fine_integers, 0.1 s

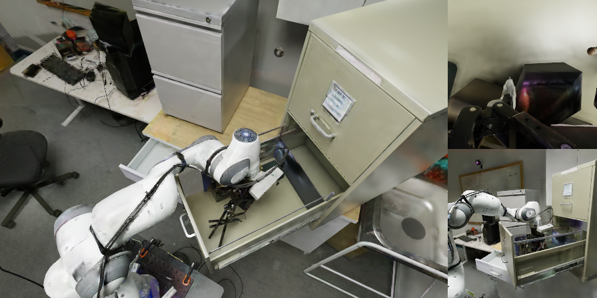R 491 -235 217, -4 -11 -99, -96 28 1, 79. Camera 97 -348 1117, 50 28 -82, 49 -87 0
49147,-23495,21722,18297,-24306,1021,7858

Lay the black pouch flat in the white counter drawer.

49108,-23611,20042,17984,-24526,1015,7847
